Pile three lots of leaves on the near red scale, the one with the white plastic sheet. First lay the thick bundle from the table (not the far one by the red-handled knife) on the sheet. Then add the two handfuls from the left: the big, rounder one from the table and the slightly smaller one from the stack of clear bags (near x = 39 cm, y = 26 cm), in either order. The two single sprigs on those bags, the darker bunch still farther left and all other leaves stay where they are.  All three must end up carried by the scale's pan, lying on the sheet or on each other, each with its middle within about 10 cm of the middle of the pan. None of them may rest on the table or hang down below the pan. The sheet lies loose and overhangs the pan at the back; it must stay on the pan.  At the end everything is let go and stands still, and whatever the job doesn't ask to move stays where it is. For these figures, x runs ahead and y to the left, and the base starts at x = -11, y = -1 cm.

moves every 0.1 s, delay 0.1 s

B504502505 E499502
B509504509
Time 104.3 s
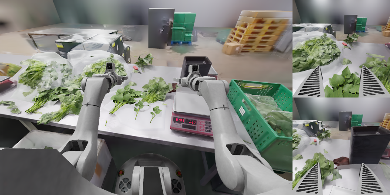C538 R562609442499543590600501500119e550589285 L446607444500542591600500500119e435588287 E500539

B513505512
B517507515
B519509515
B520510516
B520510516
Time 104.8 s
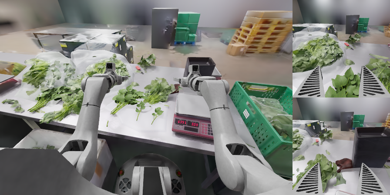C539 R562609443499543590600501501119e551589286 L447606444499542591600500501119e436588287 E500539

B521510516
B521510516
B521510515
B520510515
B520510515
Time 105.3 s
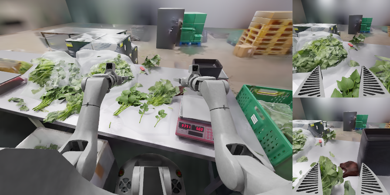C538 R563607440500543590600501499119e550586283 L448604444501542591600500499119e435586287 E500539

B520510516
B520510516
B520510516
B521510515
B521510515
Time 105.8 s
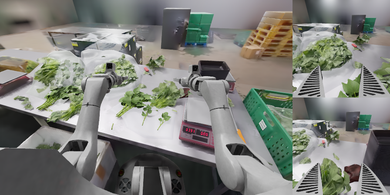C538 R567605445499543590600501501119e556585287 L452602446500542591600500500119e441584289 E500539

B521510515
B521510516
B520510516
B520510516
B520510516
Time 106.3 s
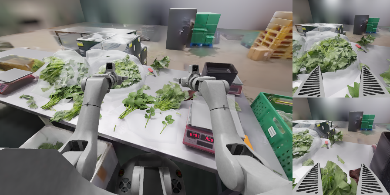C539 R565614442499543590600501501119e554594285 L449612444500542591600500500119e439593287 E500539

B520510515
B521510515
B521510515
B521510516
B521510516
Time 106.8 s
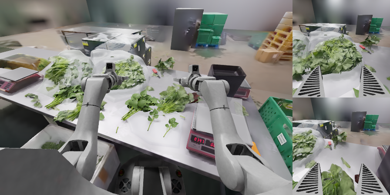C539 R564610440498543590600501502119e554590282 L448607440499542591600500501119e439589283 E500539

B521510516
B521510516
B521510516
B521510516
B520510515
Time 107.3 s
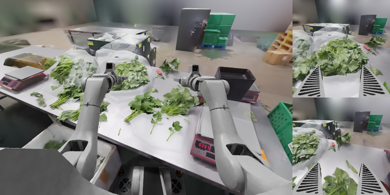C539 R563607439499543590600501501119e552587281 L448604441500542591600500500119e437586283 E500539

B520510515
B520510515
B521510516
B521510516
B521510516
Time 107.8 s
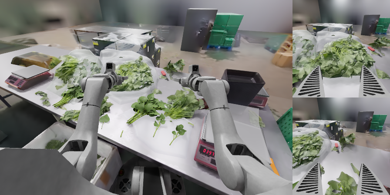C538 R566608440499543590600501501119e555588283 L450605441499542591600500501119e440587284 E500539

B521510516
B521510516
B521510516
B517509512
B512507508
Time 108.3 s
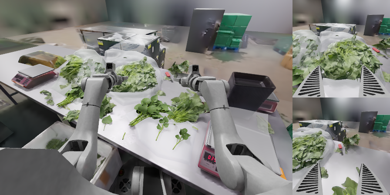C539 R566606437499543590600501501119e555586279 L451603438499542591600500501119e440585281 E500539

B508505504
B505504502
hold
hold
hold
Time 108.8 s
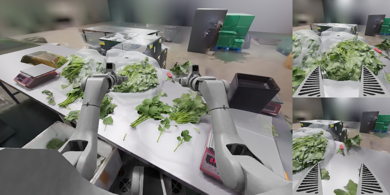C539 R566609437499543590600501501119e557590280 L450607439499542591600500500119e440589282 E500539

hold
R502504499499499500500e504501500
R508512495498496499500e515504497
R515524489497492498500e529507493
R524534481495488497500e543508489
R531538472493486496500e554506485
R537538462491484495500e562501482
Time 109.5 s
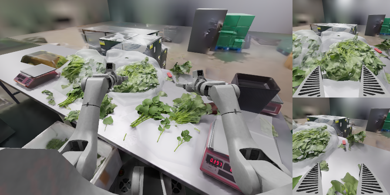C539 R573621430487549586599497517119e570591276 L450607439499542591600500500119e440589282 E500539

R541535454490483495500e566495480
R542529448489483496500e565489479
R540522445488484496500e561483480
R536514447488486496500e554479482
R530506453490488497500e545479485
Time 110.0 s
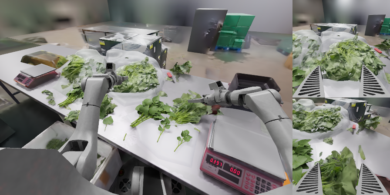C539 R590634405467566568589498545119e597587267 L450607439499542591600500500119e440589282 E500539

R522501463492491498500e534481488
R513500476495494499500e521487492
R505499490498498500500e509494497
R500499498
R498498500
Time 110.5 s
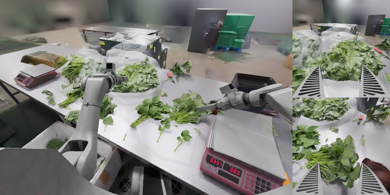C539 R596635394464572560585499553119e608581263 L450607439499542591600500500119e440589282 E500539

R498498501
R498498501
R498498501
hold
hold
hold
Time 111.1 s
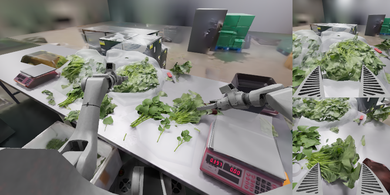C539 R596634394463571560585500553119e608581265 L450607439499542591600500500119e440589282 E500539

hold
R498502510
R496505519
R493506526501500500492
R495506530501501500492
R497507530501502499491
R499507531501502498500
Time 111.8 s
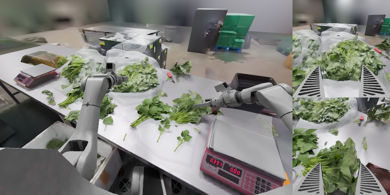C539 R592638405462570560586502552109e604580273 L450607439499542591600500500119e440589282 E500539

R498507530501501498493
R498507531
R498507529501501498492
R498507528501501498494
R498508521
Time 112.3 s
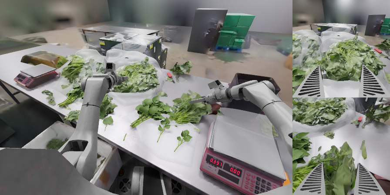C539 R589642418463570561587502550096e598578284 L450607439499542591600500500119e440589282 E500539

R499509517
R500513511
R500515508
R501517505
R501517504
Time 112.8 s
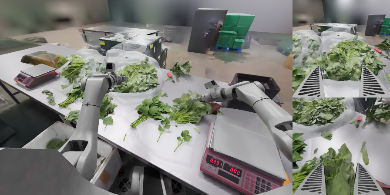C539 R588648423463569562587502549096e593577290 L450607439499542591600500500119e440589282 E500539

R501512502500500497460
R502506501500500497460
R502504499499500497460
R503506497499500498460
R503505498499499498460
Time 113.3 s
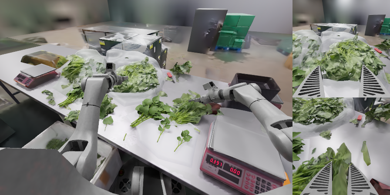C539 R588648424464569562587502549046e592577291 L450607439499542591600500500119e440589282 E500539

R503505498500499497460
R503505498499500498460
R503505498499500499460
R503494498
R503483498
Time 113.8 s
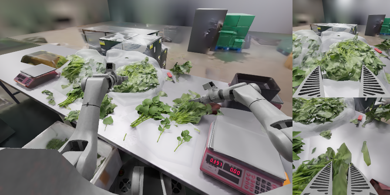C539 R588647424464570562587501549046e593576291 L450607439499542591600500500119e440589282 E500539

R503467499
R502456500
R502449498
R503445496501500500490
R505444489503500502490
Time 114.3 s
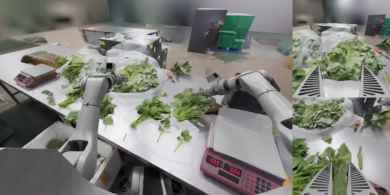C539 R590628422466571562587499549046e598574289 L450607439499542591600500500119e440589282 E500539

R505446483504499503490
R508457472503499503490
R510460467503499504490
R510467466503499503490
R509473467503499503490
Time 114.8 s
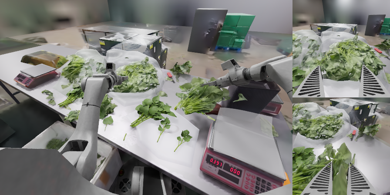C539 R597604412464564567588499548046e608573280 L450607439499542591600500500119e440589282 E500539

R504481473502498503490
R501487479501498503490
R497493488
R495498495
R493499498
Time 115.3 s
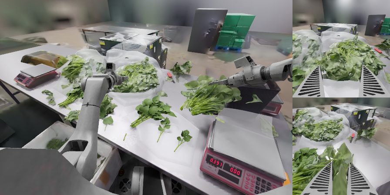C539 R600598404462562569587499549046e612574273 L450607439499542591600500500119e440589282 E500539

R493498498
R493498498
R494498499
R497498499
R498499500
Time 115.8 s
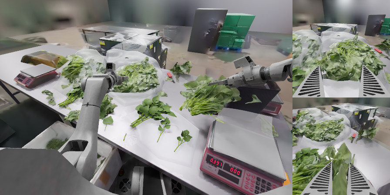C539 R599598403461562568587500549046e612574272 L450607439499542591600500500119e440589282 E500539

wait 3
R500500499e500502497
R501502495501502501490e500505491
R503505489501504503490e500509482
R505512481500506505490e500512473
R510516474500507506490e500513465
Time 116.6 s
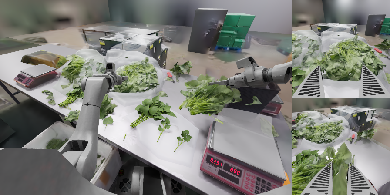C539 R600597400462558572589503545046e613576266 L450607439499542591600500500119e440589282 E500539

R515519466499509506490e500513457
R520520459498511506490e500511450
R525521451497512505490e501508444
R530522444496513503490e501503439
R532521439494513501490e502497436
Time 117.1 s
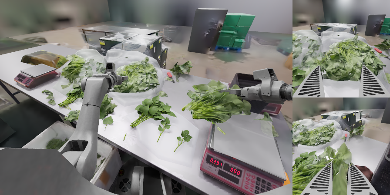C539 R612600381471554579596512527045e613579243 L450607439499542591600500500119e440589282 E500539

R533519435493513499490e502490436
R533516434493512497490e502484436
R530514433492511496490e501479439
R526511436491510495490e501475445
R522509441491509494490e501472452
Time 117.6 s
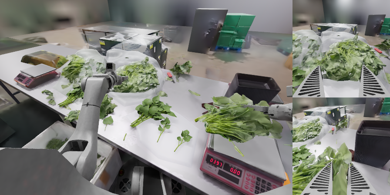C539 R629602349492563577600508504045e614571214 L450607439499542591600500500119e440589282 E500539

R518507448491507493490e501472459
R514505456492505494490e501475468
R510504467494503495490e500480477
R506504479496502497490e500487486
R503503491e500494494
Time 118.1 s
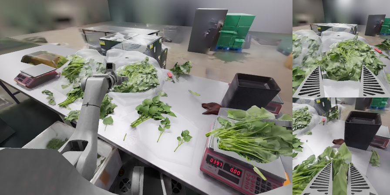C539 R634603333502570571600500497045e615562201 L450607439499542591600500500119e440589282 E500539

R502501497
hold
hold
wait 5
R500511501
R499522502
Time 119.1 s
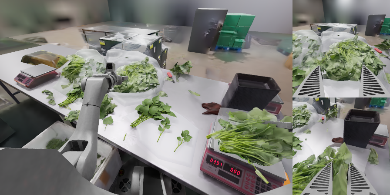C539 R633604333502571571600501497045e614561199 L450607439499542591600500500119e440589282 E500539

R503528501
R507527500e495497492
R507522500e497496493
R508517499
R508514500
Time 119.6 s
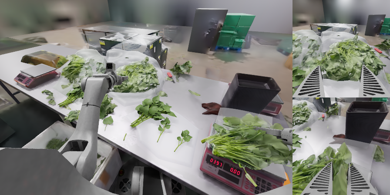C539 R632616333501571571600502496045e611561196 L450607439499542591600500500119e440589282 E500539

R507513500
R506509500499500498537
R506505499499500498537
R506503498499500498534
R506503499499501498509
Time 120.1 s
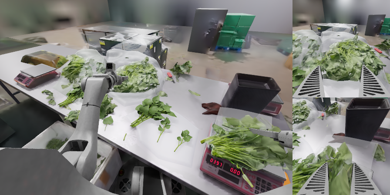C539 R633619333501571571600502497079e611561196 L450607439499542591600500500119e440589282 E500539

R506503499
R504502499
R503501500
R502501500
R501489498
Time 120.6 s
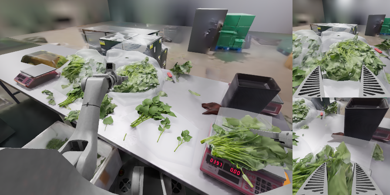C539 R634619333503571570600500496081e611561196 L450607439499542591600500500119e440589282 E500539

R502477496
R503463492502501501500
R503457487503501502500
R511457480506503501500
R518460475508505501500
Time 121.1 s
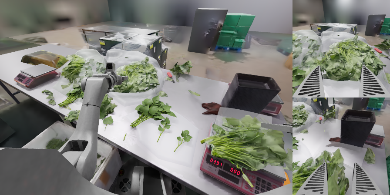C539 R639601329506568573600497494081e609559192 L450607439499542591600500500119e440589282 E500539

R527463473510507500500
R533464472511508499500
R537464471511509498500
R537463471511509498500
R537462471511509498500
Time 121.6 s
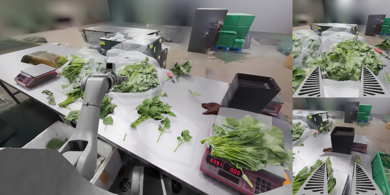C539 R655580315518551584598498480081e595558180 L450607439499542591600500500119e440589282 E500539

R538462470511509498500
R536464473510508498500
R534466475510508498500
R526473480508506498500
R519479485507504499500
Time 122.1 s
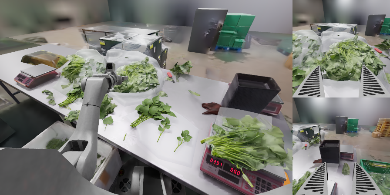C539 R670564303529537588595499469081e587559177 L450607439499542591600500500119e440589282 E500539

R511488492504502500500
R505494497
R501497500
R500497500
R500497500
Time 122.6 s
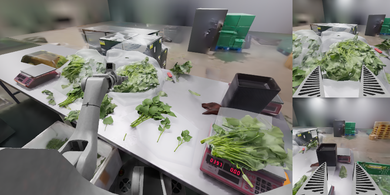C539 R672563302531535588595499467081e586560177 L450607439499542591600500500119e440589282 E500539

R500497500
R500498501
hold
R499499501
R499499501
R499499501
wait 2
L507499500500503501500e495499501
L525499498500512504500e483496501
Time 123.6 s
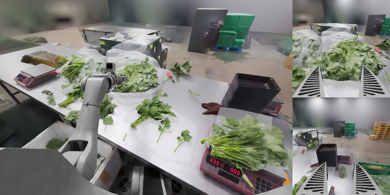C539 R672562302531535589595499467081e586560177 L451607439500542591600501499119e436588282 E500539

L549503489499523507500e467492500
L563517471495531510500e453486499
L565540447490536512500e446480497
L554561423484537513500e444474495
L534575404480534513500e447471493
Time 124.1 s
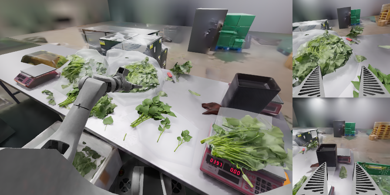C539 R672562302531535589595500467081e586560177 L485620418541556572583510445119e420581281 E500539

L513575399478529511500e454470492
L497563410480521509500e465474493
L490539441487512506500e478482495
L492515475494505503500e490492497
L497503494
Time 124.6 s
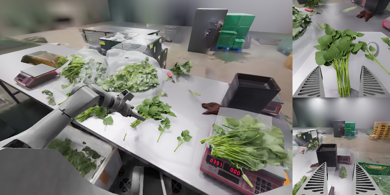C539 R672562302531535589595500467081e586560177 L488645382551577538560500420119e404572279 E500539

hold
hold
hold
L504509506501500500478
L510517510501500500478
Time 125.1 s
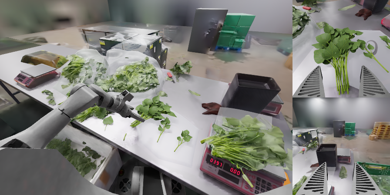C539 R672562302531535589595500467081e586560177 L489648383551577538559500420101e405572280 E500539

L513519512501500500471
L511517513501500499484
L508515511501500499492
L506515508
L505514506
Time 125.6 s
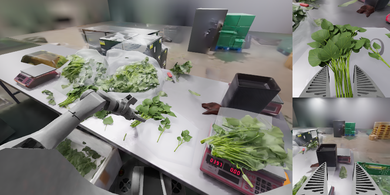C539 R672562302531535589595500467081e586560177 L493656387552577538559500420077e409574283 E500539

L504515504
L502508503500500500460
L501502502500500500460
L500499503501500500460
L500500501500500500460
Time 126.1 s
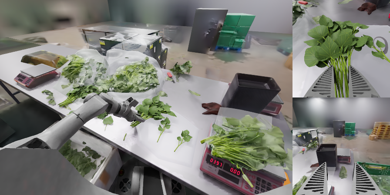C539 R672562302531535589595500467081e586560177 L493660388552577538559500420043e411575284 E500539

L501500501500500500460
L501500501500500500460
L500490500
L500481500501500499490
L501467499503500497490
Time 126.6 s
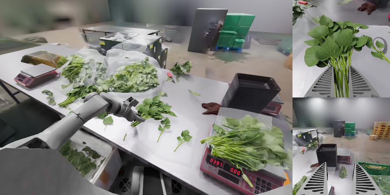C539 R672562302531535589595500467081e586560177 L494657388552576539559501420042e410575282 E500539

L504462494503500495490
L507464487503501494490
L510468483504501493490
L510477482504500494490
L509486483503500495490
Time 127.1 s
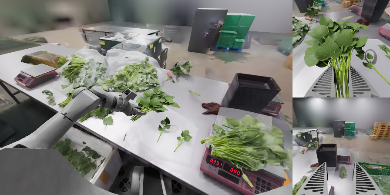C539 R672562302531535589595500467081e586560177 L496639385558568545560501420042e406575276 E500539

L506494488501501497490
L503499495
L501499499
L502499498
L502499498
L502499499
hold
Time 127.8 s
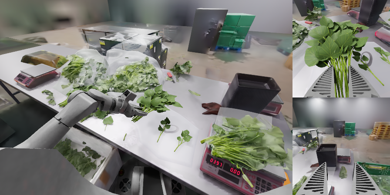C539 R672562302531535589595500467081e586560177 L498637382560566545559501419042e405576272 E500539

hold
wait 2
L510498498500500499490e502502501
L537493493500503496490e510505508
L573486485500506494490e520508519
L603474476501509492490e530508529
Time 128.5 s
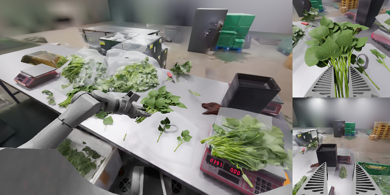C539 R672562302531535589595500467081e586560177 L512637377565564541556497417042e410578276 E500539

L621462462501512492490e538507536
L628455447502515493490e545503540
L624453432503517495490e549498541
L610455422505518497490e549494539
L590460419506518500490e547490535
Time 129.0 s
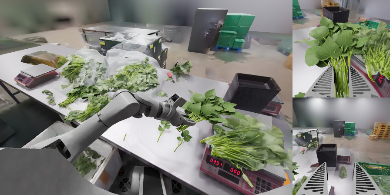C539 R672562302531535589595500467081e586560177 L572621344580556522531494405042e428579291 E500539

L568469424506517501490e541488529
L545478440506513501490e532488522
L525486464505508501490e519491513
L510492489503503501490e509495507
L502496500
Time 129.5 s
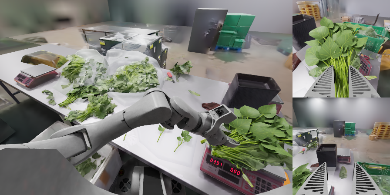C539 R672562302531535589595500467081e586560177 L593612318582557510512500401042e442576301 E500539

L500499502
L500499502
L500499502
L500499502
hold
hold
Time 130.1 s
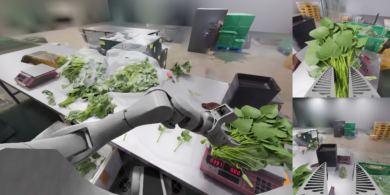C539 R672562302531535589595500467081e586560177 L593612318582557510512501401042e443575301 E500539

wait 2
L499509502
L498519504
L497521505
L497517504
L499515501
L499516500
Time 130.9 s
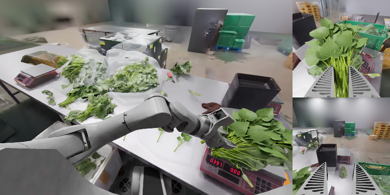C539 R672562302531535589595500467081e586560177 L592619319582557510512501401042e441575301 E500539

L499510500500500500535
L499505501500500500535
L499503501500500500532
L499504501500500500508
L499504500
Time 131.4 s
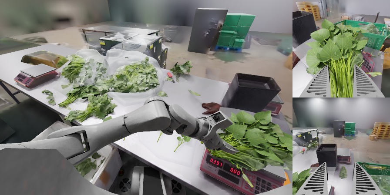C539 R672562302531535589595500467081e586560177 L592620319582556510512501401075e440576300 E500539

L498503500
L499502500
L495494499500500500509
L491485499500500500509
L486477498500500500517
